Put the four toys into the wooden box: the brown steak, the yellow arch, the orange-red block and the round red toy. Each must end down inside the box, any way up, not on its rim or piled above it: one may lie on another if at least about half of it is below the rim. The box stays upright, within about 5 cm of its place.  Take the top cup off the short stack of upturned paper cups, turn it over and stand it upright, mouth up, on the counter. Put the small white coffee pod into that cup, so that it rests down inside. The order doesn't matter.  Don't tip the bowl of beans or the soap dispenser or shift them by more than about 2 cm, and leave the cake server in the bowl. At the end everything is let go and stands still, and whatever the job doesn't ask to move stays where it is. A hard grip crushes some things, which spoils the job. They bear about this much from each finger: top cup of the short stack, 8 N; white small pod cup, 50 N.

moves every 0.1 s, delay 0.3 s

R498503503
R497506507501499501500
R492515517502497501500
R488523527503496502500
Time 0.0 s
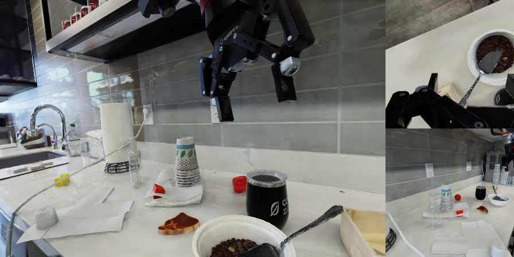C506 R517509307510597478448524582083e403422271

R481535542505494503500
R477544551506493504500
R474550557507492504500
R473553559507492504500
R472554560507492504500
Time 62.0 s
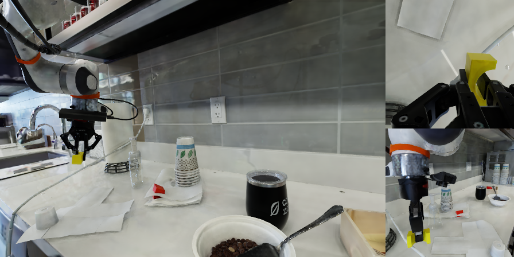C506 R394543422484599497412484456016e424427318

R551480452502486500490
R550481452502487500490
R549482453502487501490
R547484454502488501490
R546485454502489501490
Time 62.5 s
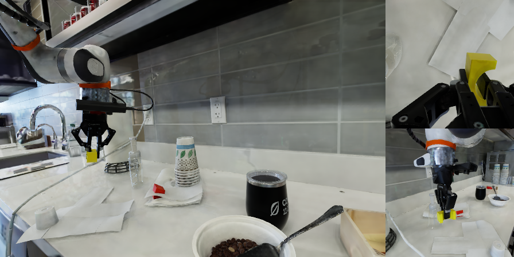C506 R415538405489599497419489442016e417421300

R545487455502491502490
R544487455502492503490
R544488455502493503490
R544489456502493503490
R545491456502494503490
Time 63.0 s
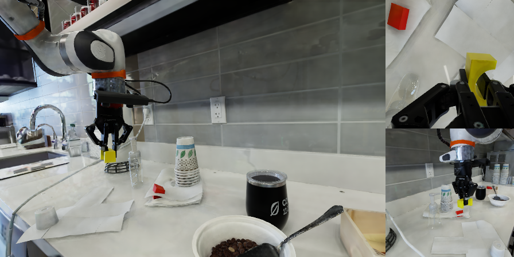C506 R437535388493600497425492434016e411420286

R546492456501494502490
R547493455501495502490
R548494455500496501490
R548495455500497502490
R548496455500498502490
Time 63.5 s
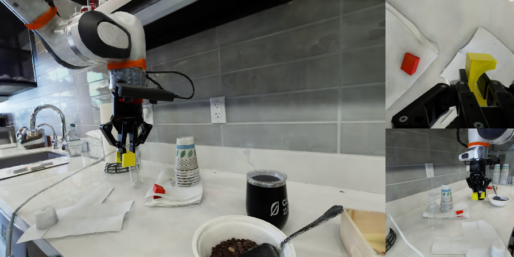C506 R456534371491600498427492432016e407421277

R548497455
R549498455500499502490
R549499455500500502490
R550500455499501503490
R550501455499501503490
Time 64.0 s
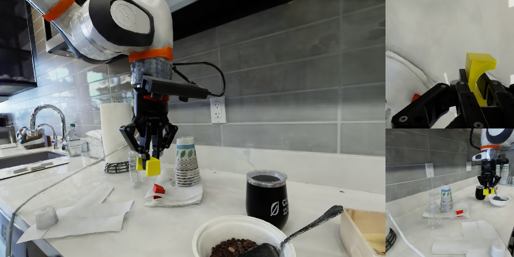C506 R475535353491600498426492433016e407421274

R552503456499502503490
R555504458499502503490
R559505459499502503490
R563506461499501503490
R566507462499501503490
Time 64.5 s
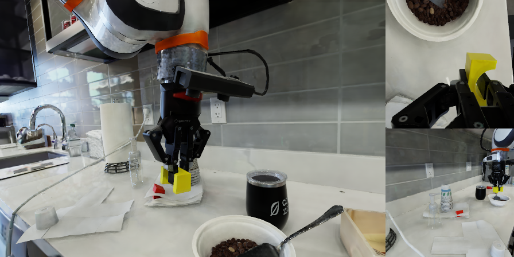C506 R490536336490599498422491438016e408421274

R569508464
R572509464
R575510466499496500490
R577511468499494500490
R579512472499491499490
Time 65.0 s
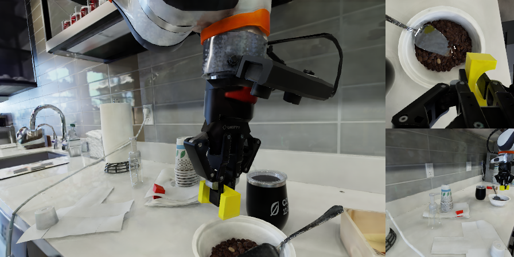C506 R510539318487599499419488443016e419420279

R581512475500489499490
R584513483501485499490
R586514490502482498490
R585514502503477497490
R583515511504474496490
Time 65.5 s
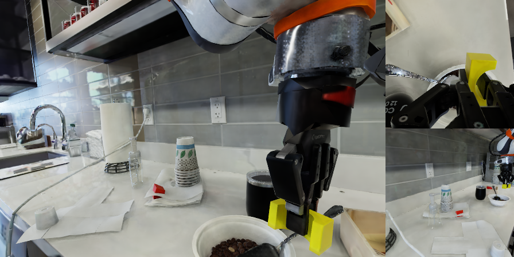C506 R532542305489599497422490439016e435421285

R575514519504473496490
R567513525504473496490
R556511527504475496490
R547509528504477497490
R536507523503483498490
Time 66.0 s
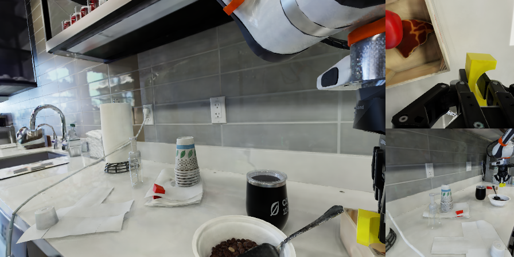C506 R556545304495600497440495420016e452427293

R528506519503487498490
R521505514503491499490
R516504511503494499490
R514504509503496500490
R513503509503496500490
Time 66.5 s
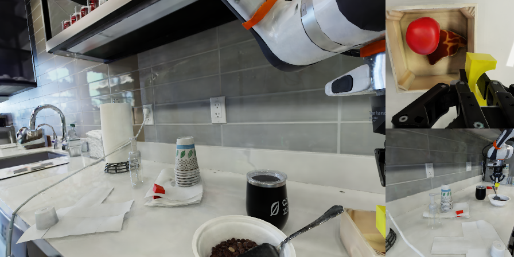C506 R567547310499600497457497410016e460431297

R512504509503496500490
R512504509503497500490
R510504508503498500490
R508504505
R504502503
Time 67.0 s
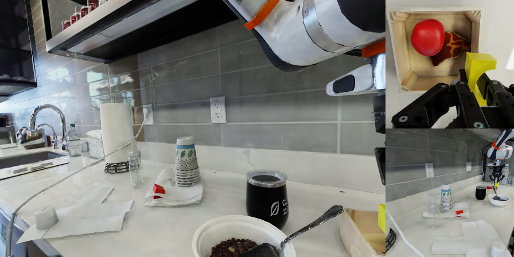C506 R569547311500600498460498408016e461431297

hold
hold
R498498500
R498498500
R497499499
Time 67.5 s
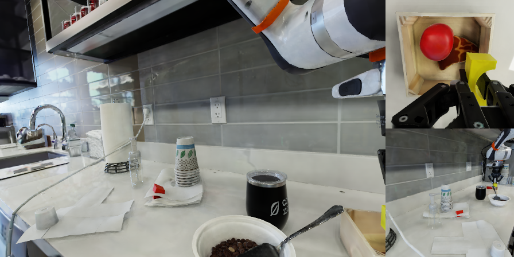C506 R571549312500600500462500408016e464433298

R497499499
R497499499
R497499500
R497499500
R497499500
R498504501
R498509501
R499521501
R500532501
R501537501
R502538500
R503531500
R504524500e514509497
R504515500e510507495
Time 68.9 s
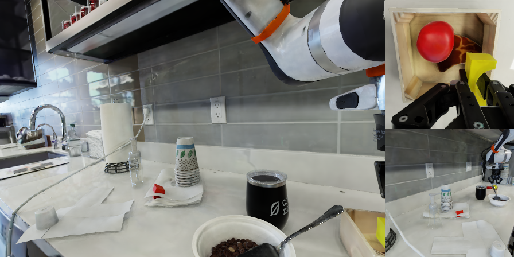C506 R570554313500600500461500408016e465434298

R504509499
R504506496
R504505496
R503504497
R503504497
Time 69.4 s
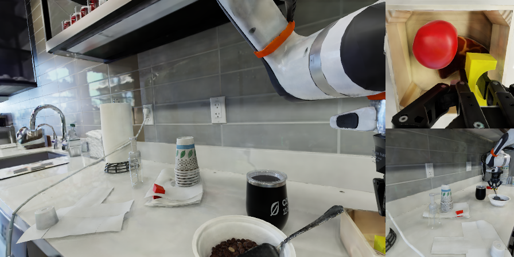C506 R570561313499600502461502408016e468437298

R502504498
R501503498
R501502499
hold
hold
